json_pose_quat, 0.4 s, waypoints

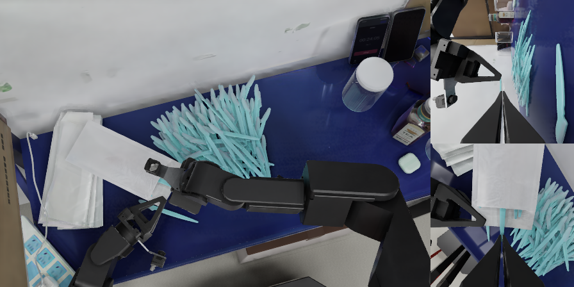R 449 85 103, 18 27 -94, 81 -59 -1, 3. L 435 137 88, 49 -87 0, 0 0 -100, 1. Camera 219 74 1221, 27 -7 -96, -25 -97 0
{"right": {"position": [0.449, 0.085, 0.103], "rotation": [0.080, -0.880, -0.445, -0.146], "gripper": 0.003}, "left": {"position": [0.435, 0.137, 0.088], "rotation": [0.179, -0.182, 0.684, -0.684], "gripper": 0.001}}

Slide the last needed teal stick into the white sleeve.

{"right": {"position": [0.455, 0.085, 0.106], "rotation": [0.078, -0.880, -0.444, -0.148], "gripper": 0.000}, "left": {"rotation": [0.180, -0.182, 0.683, -0.684], "gripper": 0.000}}
